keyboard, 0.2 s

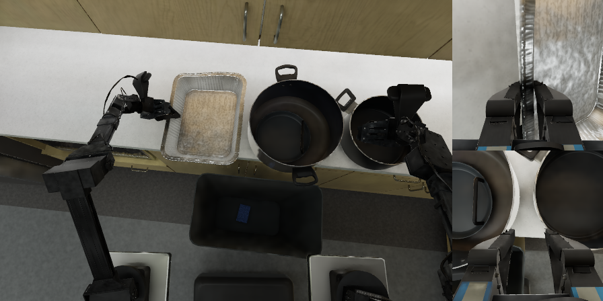R 382 715 231, 1 92 39, 100 1 -5, 35. L -210 895 358, 67 74 13, 75 -65 -12, 13. Camera 970, -3 97 25, 100 3 0

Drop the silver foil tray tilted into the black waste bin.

R> x1 L> r3 x2
